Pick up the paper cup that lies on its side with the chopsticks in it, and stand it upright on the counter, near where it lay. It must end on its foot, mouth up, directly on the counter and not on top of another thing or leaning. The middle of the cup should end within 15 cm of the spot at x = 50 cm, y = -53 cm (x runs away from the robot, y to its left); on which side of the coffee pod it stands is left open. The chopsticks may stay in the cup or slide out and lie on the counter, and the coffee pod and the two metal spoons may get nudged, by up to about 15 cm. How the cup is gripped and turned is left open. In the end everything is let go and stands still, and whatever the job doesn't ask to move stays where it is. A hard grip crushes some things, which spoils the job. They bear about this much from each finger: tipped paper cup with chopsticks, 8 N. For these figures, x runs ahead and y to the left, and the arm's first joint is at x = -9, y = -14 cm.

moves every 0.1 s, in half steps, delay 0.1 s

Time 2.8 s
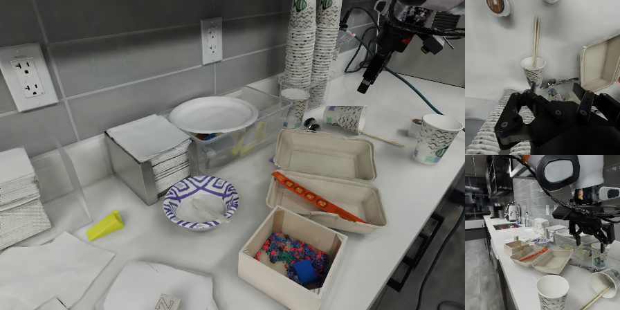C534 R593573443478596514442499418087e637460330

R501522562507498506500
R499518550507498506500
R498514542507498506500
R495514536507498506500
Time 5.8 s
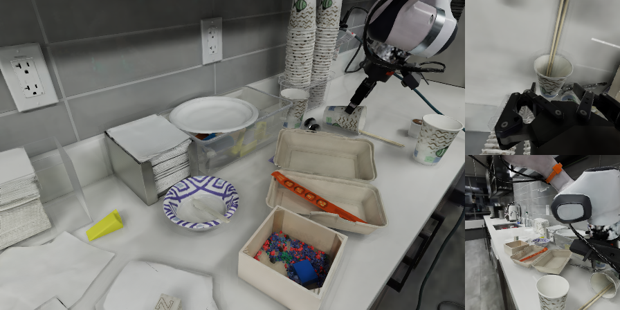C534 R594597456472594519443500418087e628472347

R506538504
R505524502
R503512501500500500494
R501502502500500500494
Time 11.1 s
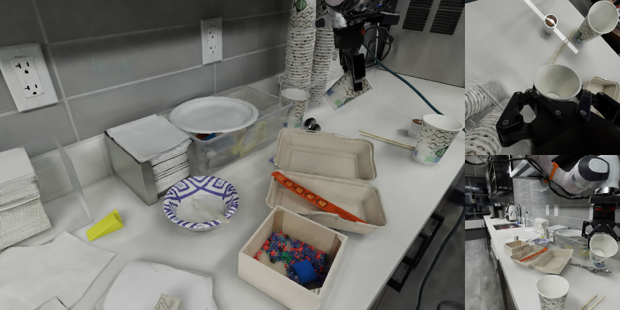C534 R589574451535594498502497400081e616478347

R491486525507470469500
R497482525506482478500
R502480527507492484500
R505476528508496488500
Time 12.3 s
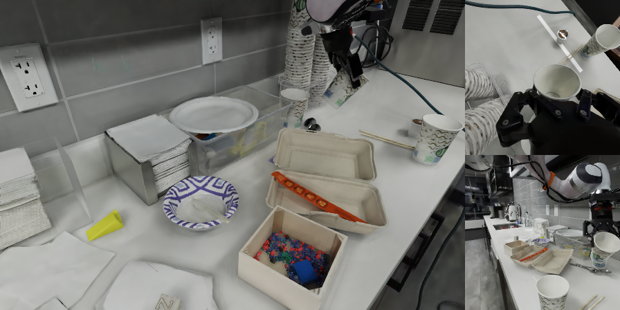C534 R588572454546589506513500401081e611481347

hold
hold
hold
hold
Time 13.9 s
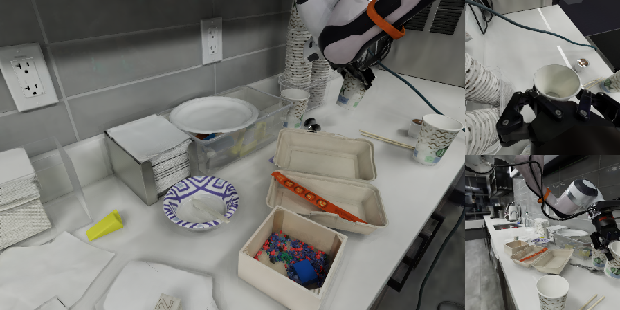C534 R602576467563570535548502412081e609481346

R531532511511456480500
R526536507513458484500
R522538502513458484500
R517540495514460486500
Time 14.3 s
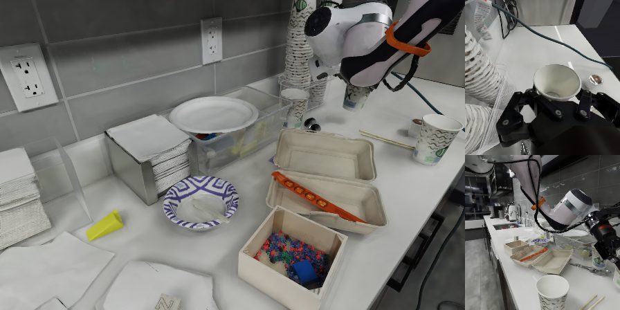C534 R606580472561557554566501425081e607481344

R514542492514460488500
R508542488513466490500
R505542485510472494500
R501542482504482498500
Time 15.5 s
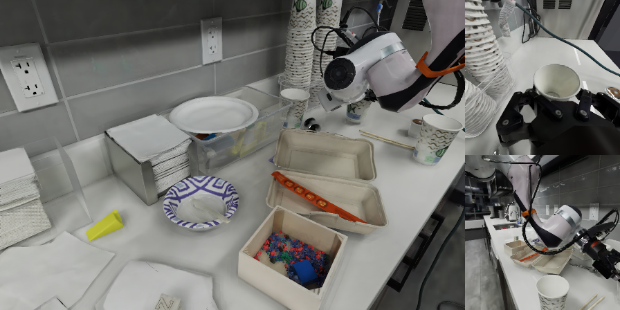C534 R608588472553544572580501441081e603484341

R499520492496496506500
R499518492495496504500
R499518492495498504500
R503516490
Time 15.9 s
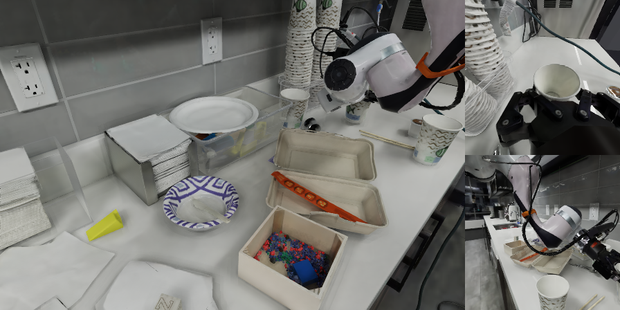C534 R607589472552545573581501442081e603484342

R503512492
R504508494
R503504497
R503504497
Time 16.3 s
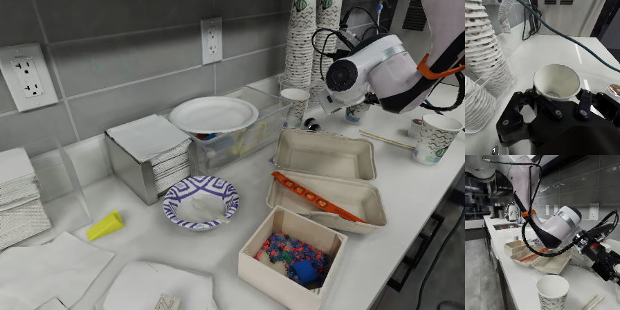C534 R607590472551546573581501442081e602484342

R503504497
R503504497
R503502497498500501506
R503502497498500501506
R501502497498500501505
hold
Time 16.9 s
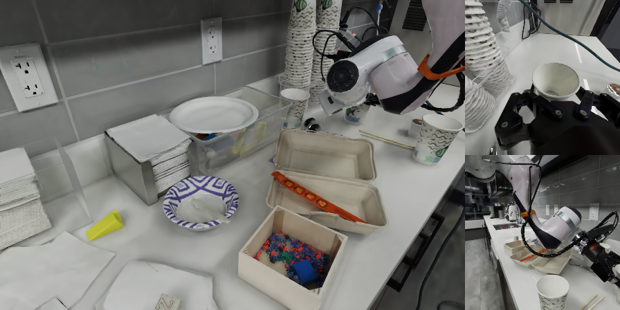C534 R608591471551547572581501442087e603484342

R496494502
R496494502
R496494502
R496494502
R496494502
R496496502
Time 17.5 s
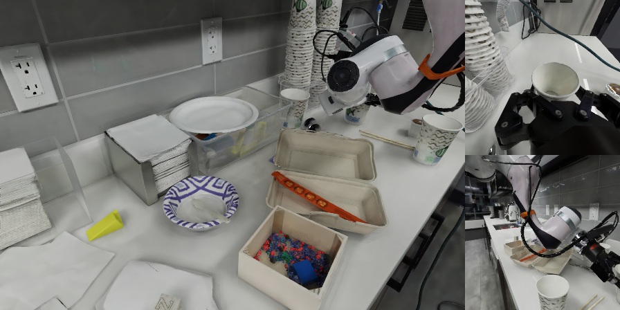C534 R608591471551547572581501442087e603484342

R491488482
R484482466
R470452441
R461424421
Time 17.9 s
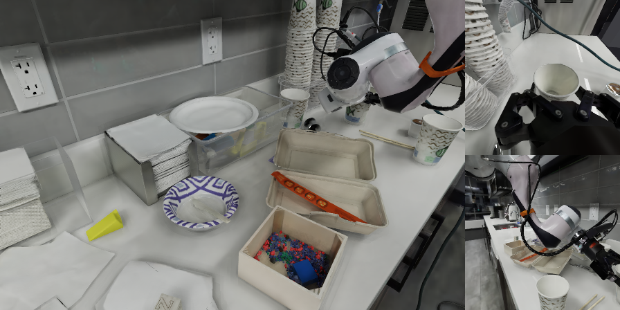C534 R605589470550547573582502442087e604481339

R467414425
R479418433
R498448453
R512474467
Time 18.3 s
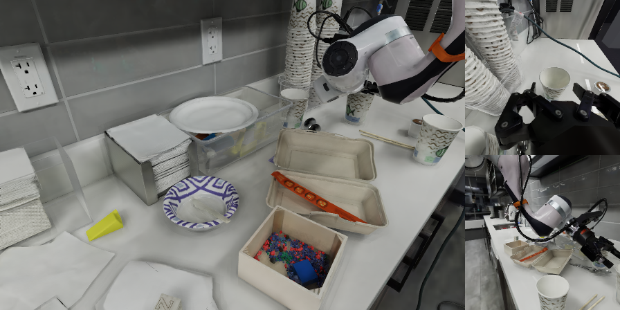C534 R599576462549546574582504443087e608474333

R516494476497504497500
R514502481498504494500
R511502485498502494500
R510502487500502494500
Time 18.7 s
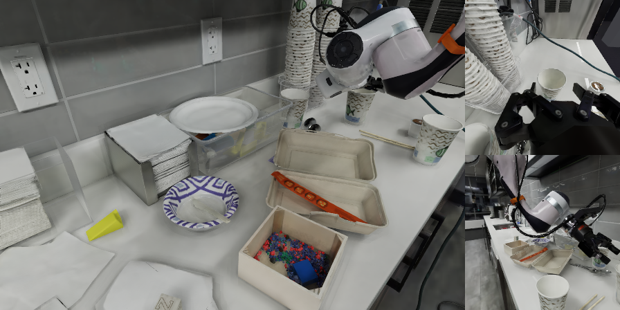C534 R600575461550547573582503442087e611472332

R506500489
R501498493
R500498496
hold
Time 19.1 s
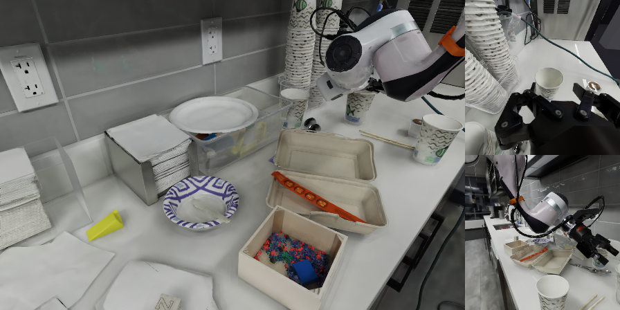C534 R600576460551546573581501442087e610472331

hold
hold
hold
hold
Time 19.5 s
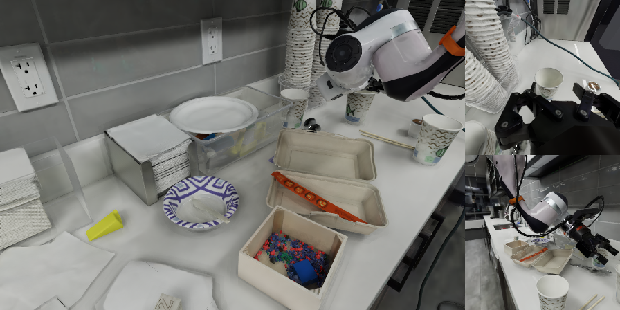C534 R600575459551546573581501442087e611471331

hold
hold
hold
hold
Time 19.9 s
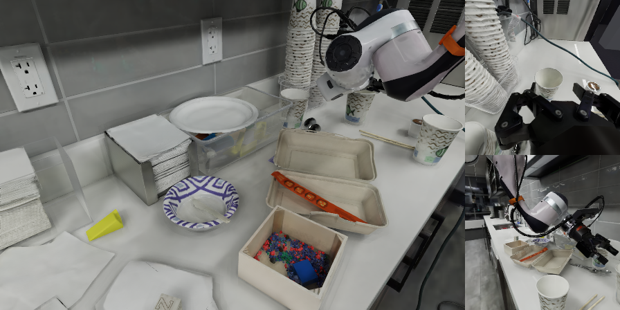C534 R601575459551546573581501442087e611471331

hold
hold
hold
hold
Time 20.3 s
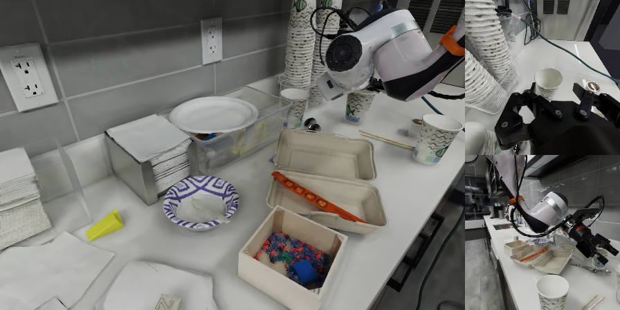C534 R601575459551546573581501442087e611471331

done
